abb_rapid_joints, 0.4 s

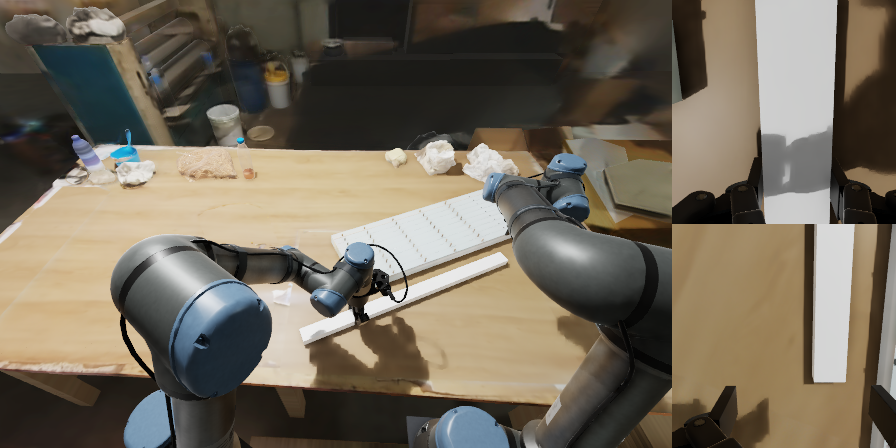R joints -107 -110 -91 -69 90 -132, 547 -608 165, -1 -1 -100, 90 43 -1, 88. L joints -124 -110 -118 -42 90 31, 350 -87 19, 0 0 -100, -91 -42 0, 44. Camera -117 -63 913, 70 5 -71, 6 -100 -1
T_ROB_R: MoveAbsJ [-106.6,-110.0,-91.4,-69.1,89.6,-132.5], vmax, fine, tool0;
T_ROB_R: g_MoveTo 87.6;
T_ROB_L: MoveAbsJ [-123.8,-110.2,-117.5,-42.4,90.2,30.6], vmax, fine, tool0;
T_ROB_L: g_MoveTo 43.9;

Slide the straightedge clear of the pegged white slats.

T_ROB_R: g_MoveTo 87.2;
T_ROB_L: MoveAbsJ [-124.7,-109.8,-117.9,-42.2,90.1,29.8], vmax, fine, tool0;
T_ROB_L: g_MoveTo 3.3;
